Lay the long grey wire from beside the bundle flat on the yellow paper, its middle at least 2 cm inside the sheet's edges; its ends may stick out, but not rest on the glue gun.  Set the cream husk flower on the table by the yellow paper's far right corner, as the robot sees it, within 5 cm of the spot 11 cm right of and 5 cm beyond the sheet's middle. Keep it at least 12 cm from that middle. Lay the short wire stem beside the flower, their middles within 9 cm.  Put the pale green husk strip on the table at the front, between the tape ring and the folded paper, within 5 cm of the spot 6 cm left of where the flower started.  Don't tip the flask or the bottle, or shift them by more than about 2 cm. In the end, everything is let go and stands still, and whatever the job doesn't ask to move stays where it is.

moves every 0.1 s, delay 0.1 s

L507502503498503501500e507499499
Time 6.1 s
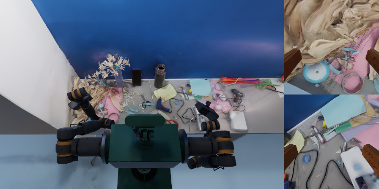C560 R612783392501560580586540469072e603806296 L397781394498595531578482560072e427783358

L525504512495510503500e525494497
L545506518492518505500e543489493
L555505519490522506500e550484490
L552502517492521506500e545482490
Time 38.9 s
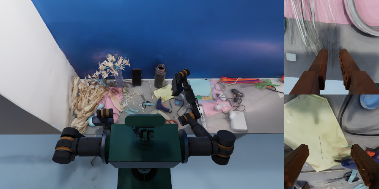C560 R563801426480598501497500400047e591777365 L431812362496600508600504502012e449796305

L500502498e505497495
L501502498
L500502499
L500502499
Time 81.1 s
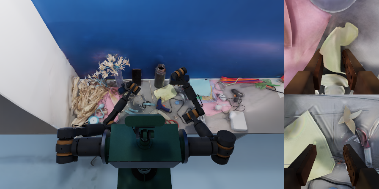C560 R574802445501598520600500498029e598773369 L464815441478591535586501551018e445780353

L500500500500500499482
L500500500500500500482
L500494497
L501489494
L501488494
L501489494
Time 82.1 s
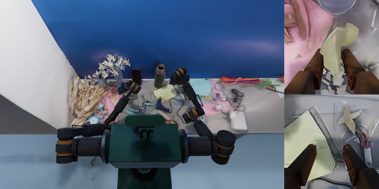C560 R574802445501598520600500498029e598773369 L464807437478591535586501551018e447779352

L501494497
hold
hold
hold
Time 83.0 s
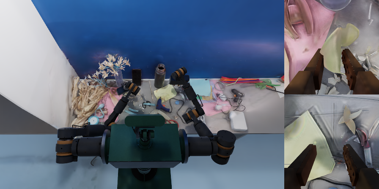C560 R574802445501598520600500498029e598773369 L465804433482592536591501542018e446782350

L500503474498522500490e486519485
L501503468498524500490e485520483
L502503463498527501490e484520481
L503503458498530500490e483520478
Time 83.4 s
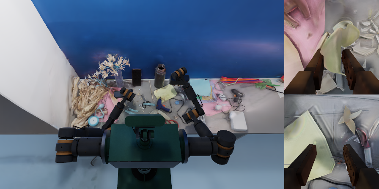C560 R574802445501598520600500498029e598773369 L465805420495593537600503508018e440790343

L503502456499531499490e483519477
L502502453499531500490e482518476
L502501451500531499490e483516476
L501501453501529498490e484515475
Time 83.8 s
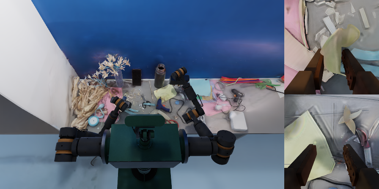C560 R574802445501598520600500498029e598773369 L466805401513593534592502460018e433798334

L499501456501527498490e486512477
L498499460501524498490e487510480
L498499467501520498490e490507484
L499499476501515498490e493505488
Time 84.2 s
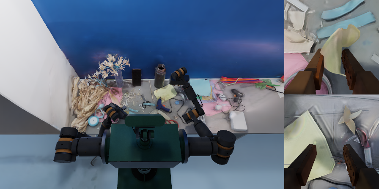C560 R574802445501598520600500498029e598773369 L466804383528592528569501428018e427803325

L499500486500508499490e496503493
L500500494e498501498
hold
hold
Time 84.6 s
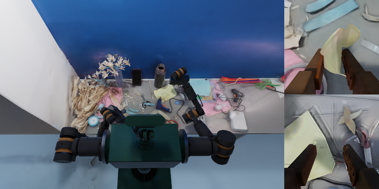C560 R574802445501598520600500498029e598773369 L466804377532591525561500421018e424804321

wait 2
L499511498e492504490
L498530494e478510472
L496534491e476510469
L496518494e488504484
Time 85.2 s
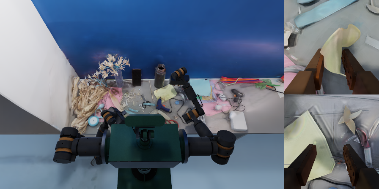C560 R574802445501598520600500498029e598773369 L466812376533591525561500421018e420806316

L499504498
hold
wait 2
L500500500500500500516
L500500500500500500516
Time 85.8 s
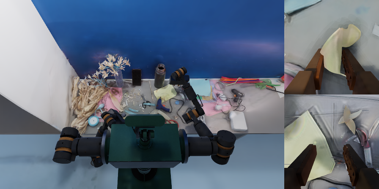C560 R574802445501598520600500498029e598773369 L464815374532592524561500421020e417807312

L500500500500500500511
hold
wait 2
L499494500
L499488500
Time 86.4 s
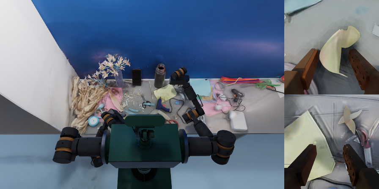C560 R574802445501598520600500498029e598773369 L464815374532592524561500421033e418807312

L499486500
L499487500e519496502
L498488499e521496500
L499487497
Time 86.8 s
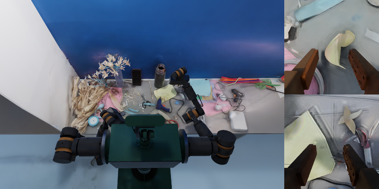C560 R574802445501598520600500498029e598773369 L464809375532592525561500421033e423805315

L497487498
L497487498
L497487498e518494504
L498492499e515496500
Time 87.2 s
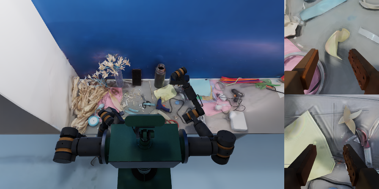C560 R574802445501598520600500498029e598773369 L462804373531592524561500421033e427804318

L501497500
hold
hold
hold
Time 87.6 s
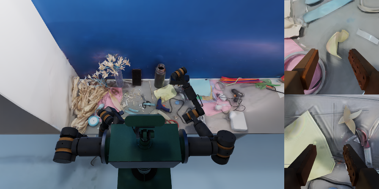C560 R574802445501598520600500498029e598773369 L462802373532592525561500421033e431803318

hold
hold
hold
hold
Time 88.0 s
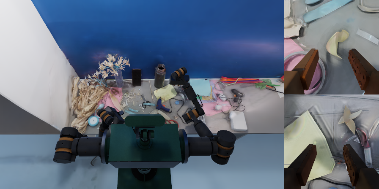C560 R574802445501598520600500498029e598773369 L462802373532592525561500421033e431803318

hold
hold
hold
hold
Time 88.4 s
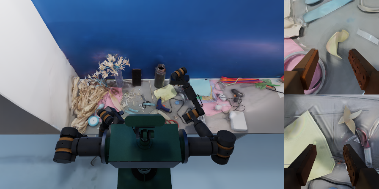C560 R574802445501598520600500498029e598773369 L462802373532592525561500421033e431803318

hold
hold
hold
hold
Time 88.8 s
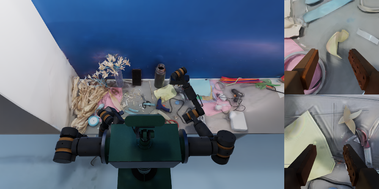C560 R574802445501598520600500498029e598773369 L462802373532592525561500421033e431803318

done
